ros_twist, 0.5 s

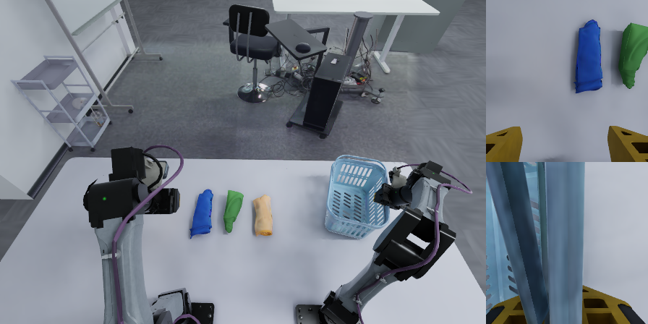R 354 -463 132, 37 10 -93, -30 -93 -22, 10. L 229 266 325, 49 1 -87, 2 -100 -1, 55. Camera -86 40 874, 64 1 -77, 2 -100 0

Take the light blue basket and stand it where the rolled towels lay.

right_twist: {linear: {x: 0.000, y: 0.001, z: -0.001}, angular: {x: 0.00, y: -0.01, z: 0.00}}
right_gripper: {position: 0.000}
left_twist: {linear: {x: 0.000, y: 0.000, z: 0.000}, angular: {x: 0.00, y: 0.00, z: 0.00}}
left_gripper: {position: 0.055}
